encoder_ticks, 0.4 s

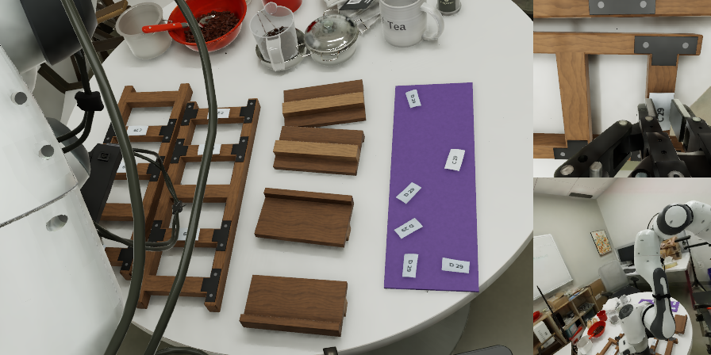R joints 5 41 15 -123 -30 160 -27, 496 218 45, 0 0 -100, -95 32 0, 20. Camera -84 -175 853, 61 10 -79, -15 -96 -23
2105,2511,2219,653,1712,3868,1744,20

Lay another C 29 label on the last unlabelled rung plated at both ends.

2106,2516,2218,657,1712,3870,1744,8
